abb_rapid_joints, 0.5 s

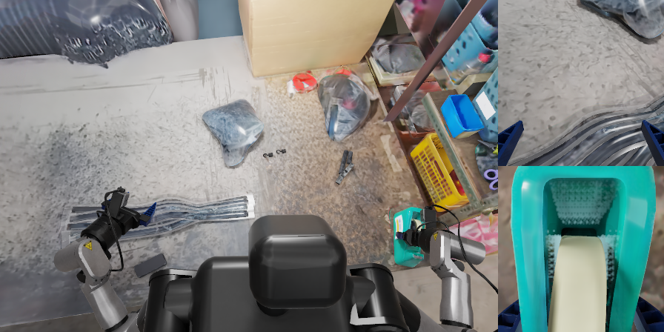R joints 25 -49 -29 -100 120 -68 82, 220 -559 48, 33 -7 -94, -20 -98 0, 79. L joints 13 29 48 -117 -102 -80 -46, 331 411 193, 74 -32 -59, -38 -92 3, 102. Camera -16 51 1218, 42 -1 -91, -2 -100 0
T_ROB_R: MoveAbsJ [25.1,-48.9,-28.6,-99.9,119.6,-68.3,81.7], vmax, fine, tool0;
T_ROB_R: g_MoveTo 79.3;
T_ROB_L: MoveAbsJ [13.2,28.6,48.4,-117.3,-101.5,-80.3,-45.5], vmax, fine, tool0;
T_ROB_L: g_MoveTo 102.2;

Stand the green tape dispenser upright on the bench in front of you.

T_ROB_R: MoveAbsJ [28.4,-52.2,-33.4,-105.0,115.8,-72.3,84.8], vmax, fine, tool0;
T_ROB_R: g_MoveTo 38.2;
